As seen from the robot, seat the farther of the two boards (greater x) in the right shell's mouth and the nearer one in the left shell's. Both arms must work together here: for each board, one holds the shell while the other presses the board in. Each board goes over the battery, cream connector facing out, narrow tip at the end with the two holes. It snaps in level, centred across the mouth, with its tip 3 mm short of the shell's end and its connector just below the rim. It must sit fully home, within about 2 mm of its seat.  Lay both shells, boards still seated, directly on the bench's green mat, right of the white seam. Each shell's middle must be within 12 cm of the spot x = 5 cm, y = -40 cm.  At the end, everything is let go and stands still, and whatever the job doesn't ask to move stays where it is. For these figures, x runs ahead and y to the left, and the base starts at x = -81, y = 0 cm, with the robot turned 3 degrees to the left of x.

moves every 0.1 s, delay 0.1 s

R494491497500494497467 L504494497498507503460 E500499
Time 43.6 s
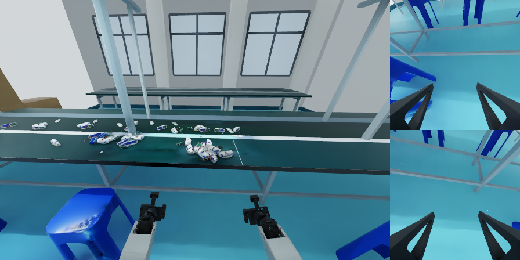C527 R586693364509564577599486501090e578659213 L441689368490562578599514501089e450659217 E500527

R489485492498488495467 L510486496497515507460
R487480489498485493479 L507480495497519510460
R494481488498486491500 L500478495497519512480
R495482488498486491500 L501479495496519511500
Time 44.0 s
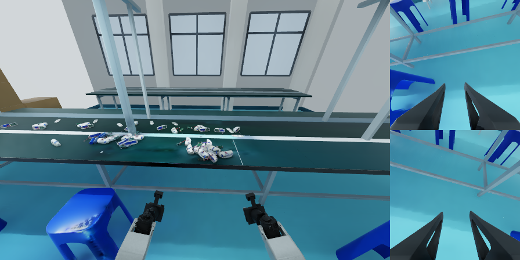C527 R580685362500564577597481516054e586658212 L446685366501565576596519481036e438657216 E500527

R492482488498486492500 L502479495496519511500
R490481488499486492500 L507478496497520511500
R490480489499486492500 L505476497497520511500
R491481489498485492500 L504477496497519511500
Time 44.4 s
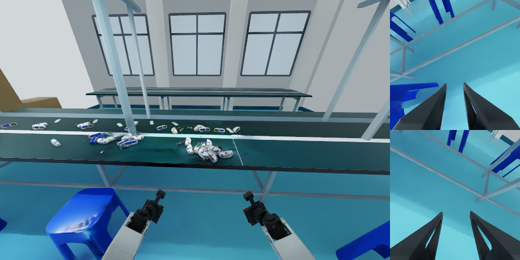C527 R575677358492565576590472534055e600655212 L449680362512571570586528457034e418651219 E500527

R492481490498485492500 L503477496497519511500
R493477492499486491500 L503477497497519511500
R493477492499486491500e534483512 L503477498497519511500
R490478491499486492500e532483513 L503476498498519510500
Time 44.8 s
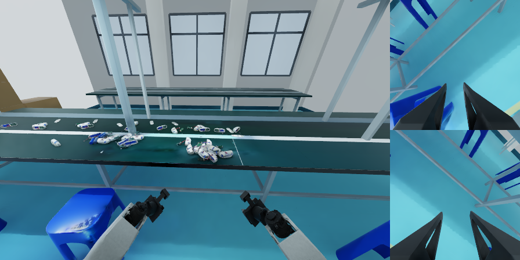C527 R570670354485568572580465550055e614650214 L452674359520576562570533437034e402642225 E500527

R490479491499486492500 L504476498498519510500
R489478491498485492500 L505476498498519510500
R493476492499486491500 L505476498497519510500e477472526
R493474493500485491500 L505474498497518510500e482473527
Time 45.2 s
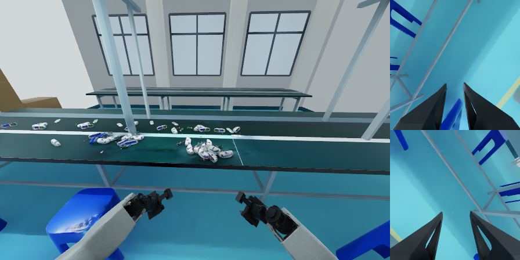C527 R562661349475571565562460568055e627641221 L456667356526583549544535417034e388629235 E500527

R491473492500484491500 L506475498496518510500
R489473491499483491500e526474526 L510474496495517510500
R488470492499483490500e522474528 L507472497494516511500
R487470492500483490500 L508471499493510511500
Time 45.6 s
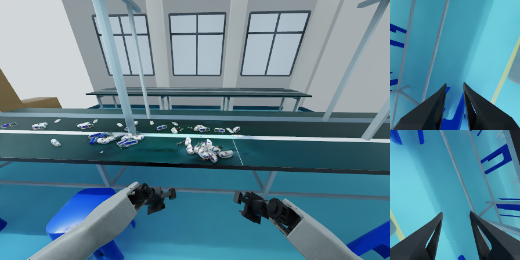C527 R557653346470575559543455579055e638633229 L460661353526589537522531408034e383621244 E500527

R486469492500482491500 L509471498490505512500
R489469492500483491500 L509471498489496511500e508485539
R491469494500484491500 L510469499488490510500e511485541
R488469493500483491500 L512463503492490506500
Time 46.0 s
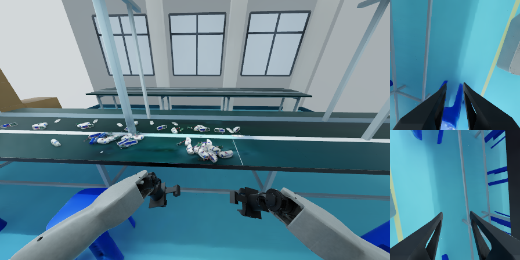C527 R549640341465580548514453587055e644622242 L462653350514597520514519403034e384614257 E500527

R486469493500482490500e501483531 L511461503494491504500
R489472494500485492500e497481522 L511470502497493502500e526513509
R490476497501488494500 L512484496497499499500
R495487497500494497500 L508493492496498502500
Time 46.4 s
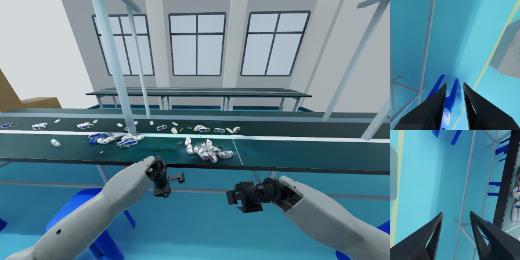C527 R545631338465585540488453588055e646615252 L466640351509598516522514403034e393618265 E500527

R494488495499493496500e496472499 L499485498499498502500e506476495
R497490496499496497500e495471492 L499485500498496504500e510475493
R496486495498494496500e494467496 L502482499498498501500e510472494
R498488498499496498500e495469493 L501485499498496503500e513475492
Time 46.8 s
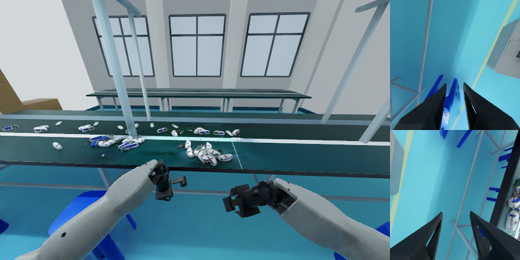C527 R543633335465586536477454586055e647614255 L469642349508599514524512404034e397619261 E500527

R495485495498493496500e494466497 L502482497498498502500e511473492
R497488496498495497500e494467494 L502485497498496503500e513474492
R494485494498493496500e493466499 L502479498498496503500e511472493
R492478494499490495500e492464504 L502475498499498501500e509469495
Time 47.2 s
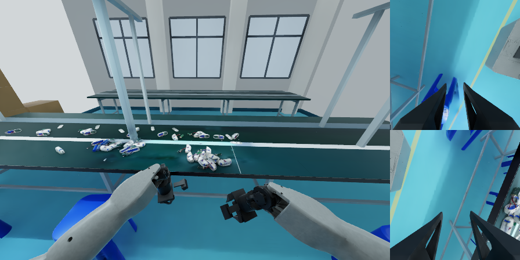C526 R543641338465588532468457584055e648617259 L471649353507599514525511404034e402624265 E500527

R495482495499492495500e493465500 L503479497497497502500e511470494
R492479497499492496500e492465502 L503478498498498501500e510469495
R497486498499495497500e493467496 L502484498497496503500e513472493
R493482494499492495500e492466501 L502476499498496503500e511470494
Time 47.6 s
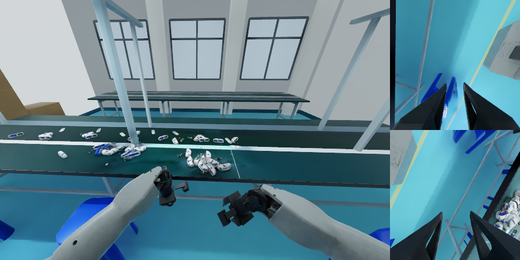C526 R536644332467590527455459579055e643615258 L470652349507599512527510404034e402625259 E500527

R491476492499488493500e490464507 L502471499499498501500e509467496
R493482494498491495500e491466502 L502475498498497502500e511469495
R491477498499492496500e490466504 L501474500499498502500e510468495
R498485498499495497500e493467497 L503482498498497503500e513471493
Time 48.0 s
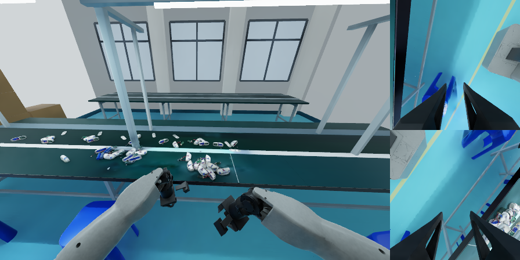C527 R534646333469592522443463573055e642615265 L472652354508599512528509405034e405626263 E500527

R494482493498491495500e491466501 L503476498498497503500e512469494
R491476492499488493500e488465507 L504472498499499501500e509467495
R492481494499492495500e490466503 L502476498498497502500e511468494
R490477497500491496500e489465505 L502473499498496503500e511468494
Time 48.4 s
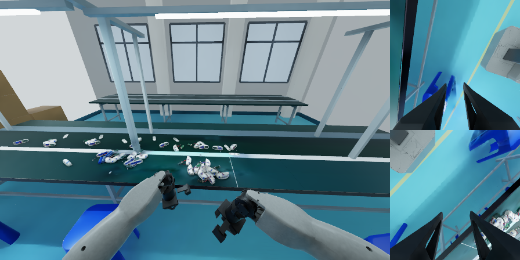C527 R530656327473595518433468567055e637620262 L472661349507599511529509405034e406633259 E500527

R491476494499488494500e488463508 L503470499499498501500e509466495
R494482494498492495500e490465503 L503476497498497502500e511468494
R493477498500492495500e489464505 L502475498499498502500e511467495
R497484498500494496500e492465500 L503483497497497503500e514470494
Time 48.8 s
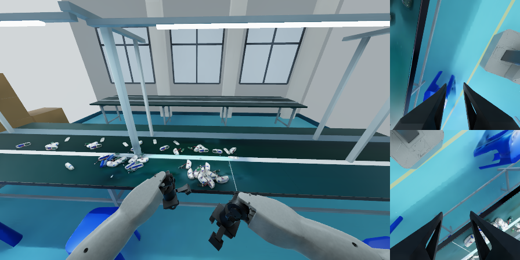C527 R528655324476596513421473555055e636616268 L474657349507599512532509406034e411631256 E500527

R493481494498491495500e490463505 L503476498497497503500e511467496
R491475494498488494500e486462510 L502471500499498501500e509465496
R493479497499492495500e489463506 L502475498498497502500e512467495
R496486501e494474499 L500485499498497503500e510476495
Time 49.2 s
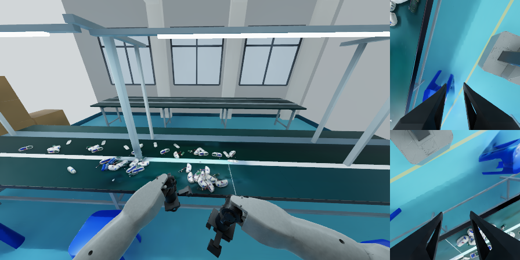C527 R521664322481598509413479545055e629620270 L472664349507599511533508406034e410637256 E500527

R503494502e498484494 L502493497498498503500e508484497
R504499497 L501497497
R504500496e502498498 L501497497e498496500
R504500499e502502500 L499497499e494499502
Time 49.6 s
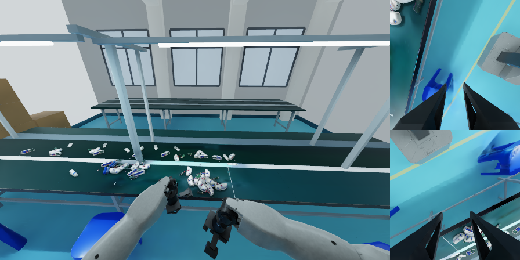C527 R518672323481598509412479543055e626626272 L471673350505599510536507407034e413643255 E500527

R503502500e502504500 L498499500e494501503
R502503498 L498499500e494501502
R501501499 L498499500e494501502
L498499500e494501502
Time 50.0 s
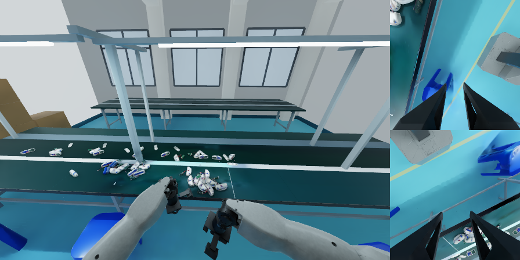C527 R518672322481598509412479544055e626626271 L471673350505599510536507407034e413643254 E500527

Le495501502
Le495502502
Le496502502
Le496502502
L500498500e496502502
L500498500 E500638
E500638
